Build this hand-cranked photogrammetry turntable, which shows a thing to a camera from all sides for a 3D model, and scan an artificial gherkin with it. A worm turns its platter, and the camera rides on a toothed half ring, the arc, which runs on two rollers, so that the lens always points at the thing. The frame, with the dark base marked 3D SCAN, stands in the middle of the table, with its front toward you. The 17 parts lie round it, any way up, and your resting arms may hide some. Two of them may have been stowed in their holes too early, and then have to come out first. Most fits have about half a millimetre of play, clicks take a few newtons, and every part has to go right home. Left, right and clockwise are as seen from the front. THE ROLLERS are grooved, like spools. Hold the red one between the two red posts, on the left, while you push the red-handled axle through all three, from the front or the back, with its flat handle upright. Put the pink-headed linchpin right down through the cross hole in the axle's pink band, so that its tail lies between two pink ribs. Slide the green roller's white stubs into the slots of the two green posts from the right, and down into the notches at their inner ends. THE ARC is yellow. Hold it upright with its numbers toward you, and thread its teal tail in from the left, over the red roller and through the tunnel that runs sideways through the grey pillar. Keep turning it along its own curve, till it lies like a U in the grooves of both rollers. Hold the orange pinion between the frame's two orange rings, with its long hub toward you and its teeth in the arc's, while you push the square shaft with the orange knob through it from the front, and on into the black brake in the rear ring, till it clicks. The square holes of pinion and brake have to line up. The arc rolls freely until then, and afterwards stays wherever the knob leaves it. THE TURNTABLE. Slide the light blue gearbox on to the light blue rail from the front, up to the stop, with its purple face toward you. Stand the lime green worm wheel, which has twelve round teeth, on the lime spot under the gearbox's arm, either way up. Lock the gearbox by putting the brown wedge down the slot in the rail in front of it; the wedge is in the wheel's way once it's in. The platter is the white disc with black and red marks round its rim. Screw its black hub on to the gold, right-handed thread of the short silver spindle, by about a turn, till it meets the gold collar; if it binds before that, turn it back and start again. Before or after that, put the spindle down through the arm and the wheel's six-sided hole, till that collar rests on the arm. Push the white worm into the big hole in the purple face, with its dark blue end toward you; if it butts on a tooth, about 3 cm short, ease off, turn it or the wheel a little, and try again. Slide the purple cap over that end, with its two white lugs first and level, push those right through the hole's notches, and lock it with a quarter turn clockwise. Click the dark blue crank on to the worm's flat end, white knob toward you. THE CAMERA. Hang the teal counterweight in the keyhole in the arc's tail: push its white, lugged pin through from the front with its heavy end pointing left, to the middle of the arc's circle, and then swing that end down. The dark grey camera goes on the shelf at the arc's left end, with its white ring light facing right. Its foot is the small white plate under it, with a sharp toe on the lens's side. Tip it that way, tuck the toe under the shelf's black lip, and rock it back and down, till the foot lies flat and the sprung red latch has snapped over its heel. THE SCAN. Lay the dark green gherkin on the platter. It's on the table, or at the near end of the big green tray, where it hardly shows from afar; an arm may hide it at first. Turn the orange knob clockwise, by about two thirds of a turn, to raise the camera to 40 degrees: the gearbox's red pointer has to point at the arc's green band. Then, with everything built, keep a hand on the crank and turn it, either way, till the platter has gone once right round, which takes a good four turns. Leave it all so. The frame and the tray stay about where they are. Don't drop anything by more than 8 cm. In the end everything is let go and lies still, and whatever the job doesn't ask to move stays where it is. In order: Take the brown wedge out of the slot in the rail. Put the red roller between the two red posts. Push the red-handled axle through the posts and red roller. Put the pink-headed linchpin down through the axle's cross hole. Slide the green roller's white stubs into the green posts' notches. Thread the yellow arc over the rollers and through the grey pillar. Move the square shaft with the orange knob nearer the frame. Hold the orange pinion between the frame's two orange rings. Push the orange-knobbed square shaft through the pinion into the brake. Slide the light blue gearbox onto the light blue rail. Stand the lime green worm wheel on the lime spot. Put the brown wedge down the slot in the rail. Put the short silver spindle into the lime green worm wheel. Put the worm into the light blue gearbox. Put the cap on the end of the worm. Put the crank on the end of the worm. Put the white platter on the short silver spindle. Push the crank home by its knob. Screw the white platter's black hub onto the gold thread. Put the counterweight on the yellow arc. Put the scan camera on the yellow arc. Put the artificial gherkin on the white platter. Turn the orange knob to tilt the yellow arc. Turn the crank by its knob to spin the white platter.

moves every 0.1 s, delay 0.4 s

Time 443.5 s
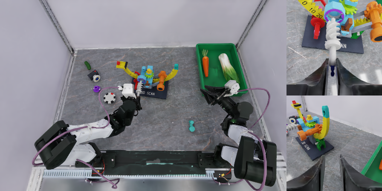C561 R564686363437485576577500564025 L485706365522527594596475485011

L502497505
L502497505
L503497505
L503497503
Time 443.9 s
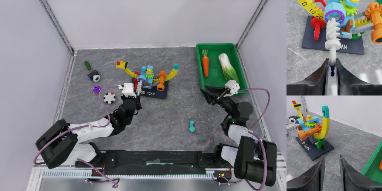C561 R564686363437485576577500564025 L485707366522527594596475485011

L502497502
L502497501
L501497501
L501497501
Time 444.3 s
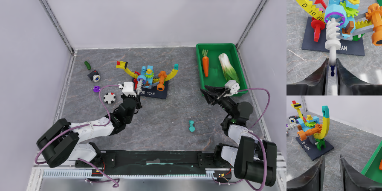C561 R564686363437485576577500564025 L485707367521527594596475485011

L501497501
L501498501
hold
hold
hold
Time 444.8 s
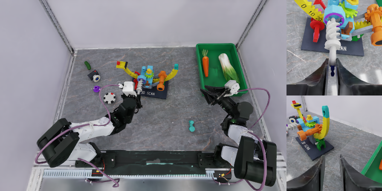C561 R564686363437485576577500564025 L486706367522527594596475485011

L500501501
L500501502
L500501503
L501500503501501500490
L501500503
L501499502
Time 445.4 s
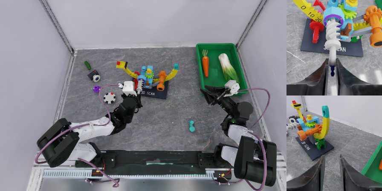C561 R564686363437485576577500564025 L486706368522527594596475485011

hold
hold
hold
hold
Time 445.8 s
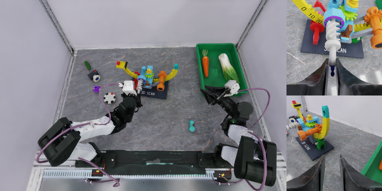C561 R564686363437485576577500564025 L486706369522526594596475485011

L500501501
L500501502
L501501503
L501501504
L501500505
L501500506
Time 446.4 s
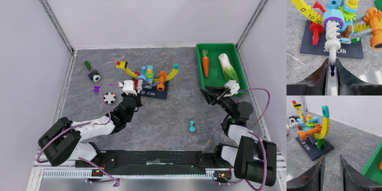C561 R564686363437485576577500564025 L486706369522526594595475484011

L501500506
L501500506
L501500507
L502500508
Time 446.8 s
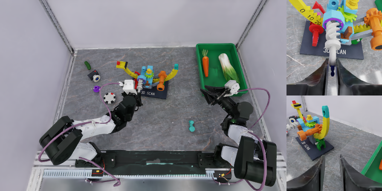C561 R564686363437485576577500564025 L486706370523526594595475484011

L502500508
L502500508
L501499508
L501499509
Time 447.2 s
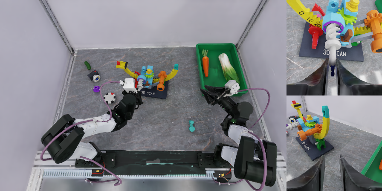C561 R564686363437485576577500564025 L487706372523526594595475484011

L501500509
L502500509
L502500509
L502499509
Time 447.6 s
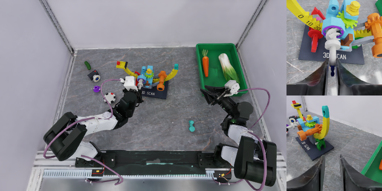C561 R564686363437485576577500564025 L487706375523526594595475484011

L501499508
L501500508
L501500508
L502500510
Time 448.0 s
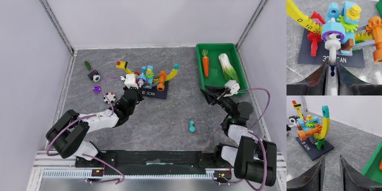C561 R564686363437485576577500564025 L488706378523526594595475484011

L502499509
L502499509
L501499509
L501500509
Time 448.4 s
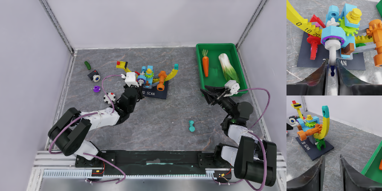C561 R564686363437485576577500564025 L488706381523526594595475484011

L501499509
L501499509
L501500507
L500500504
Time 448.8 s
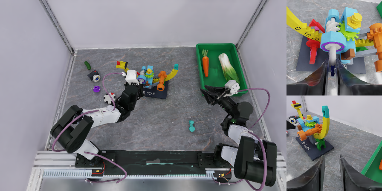C561 R564686363437485576577500564025 L489706383523526594595474484011

hold
hold
hold
hold
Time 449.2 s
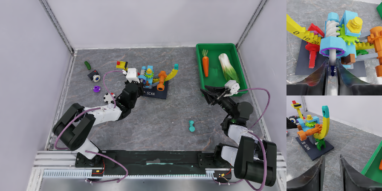C561 R564686363437485576577500564025 L489706385523526594595475484011

L499498503501499499490
L499496504
L499494506502498499490
L498492507502498498490
L498492507502498498490
L498492507502498498490
L498492507502498498490
L498492507502498498490
L498492507502498498490
L498492507502498498490
L498492507502498498490
L498492507502498498490
L499494505
L499497503501499499490
L500499501500500500490
L500500500
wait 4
L500500500500500500514
L500500500500500500514
L500500500500500500513
hold
hold
hold
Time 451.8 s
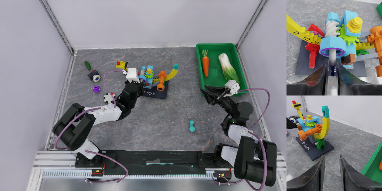C561 R564686363437485576577500564025 L489706385523526594595475483023

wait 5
L499499489
L498497479
L497491473499501500533
L493486470499500500533
L494469490499498497523
L495459509498496495500
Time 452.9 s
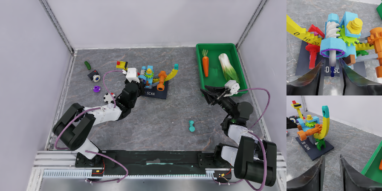C561 R564686363437485576577500564025 L489705385523526594595475483024

L497450525498495493500
L497442532499495491500
L493446533499495491500
L493453531498496492500
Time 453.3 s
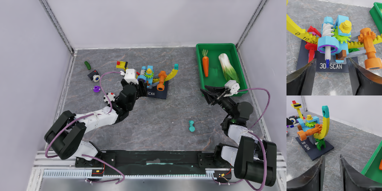C561 R564686363437485576577500564025 L490696381525523594594473481057

L491459531498497492500
L489459532498497492500
L484458533498497492500
L482456534499497492500
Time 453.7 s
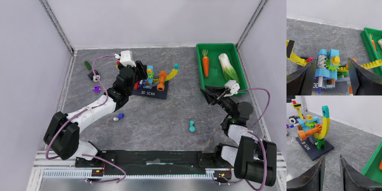C561 R564686363437485576577500564025 L488672394520513597592463486057

L477459534498497492500
L473463534498497493500
L467470535496497494500
L463475536495496494500
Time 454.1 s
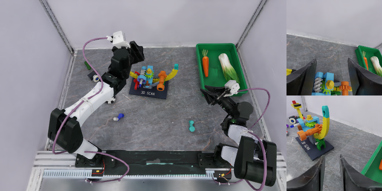C561 R564686363437485576577500564025 L484654406516507599589456489057

L463489532492497496500
L465501527489497497500
L467511523488498497500
L480515514489499498500
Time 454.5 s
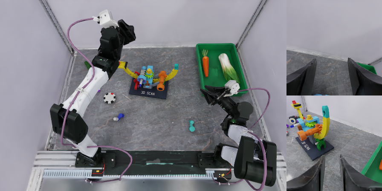C561 R564686363437485576577500564025 L472637419509502600586450493057

L479522512488499498500
L477526511486499498500
L469527515485498498500
L474524511488498498500
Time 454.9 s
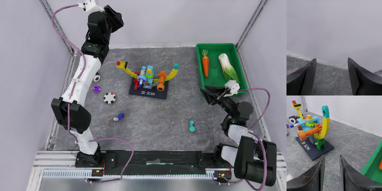C561 R564686363437485576577500564025 L460634429503506600586448501057

L477531507486498498500
L481537503484498497500
L476539505483498497500
L479533504486498497500
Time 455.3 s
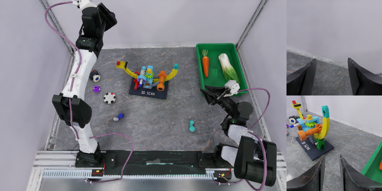C561 R564686363437485576577500564025 L450639434499515599586449509057

L479537500484498498500
L482540497483498497500
L480543496482498497500
L483536496485498497500
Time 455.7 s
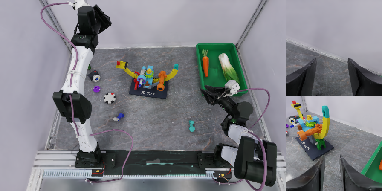C561 R564686363437485576577500564025 L443647437496527596585450517057

L483540493484498497500
L485541490483498497500
L483543489482498497500
L486535491485498497500
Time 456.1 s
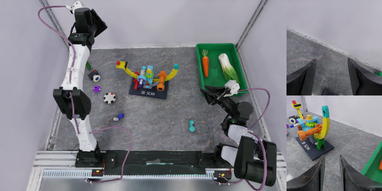C561 R564686363437485576577500564025 L437658438494539592584453526057

L486538488484498497500
L488540484483498497500
L487542481481498497500
L486548478479497497500
